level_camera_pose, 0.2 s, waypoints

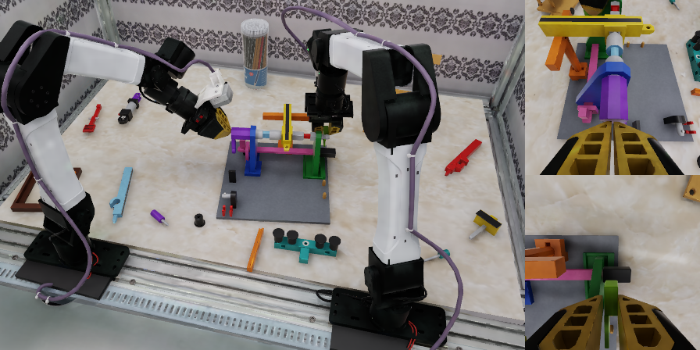R 142 649 804, 4 98 21, 100 -2 -6, 11. L -85 629 779, 77 64 -5, -6 0 -100, 0. Camera 755, 0 70 71, 100 1 0
R535662451504598521600498494011 L479657445577564495494500400000

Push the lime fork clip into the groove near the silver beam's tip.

R535657452503596527600499494000
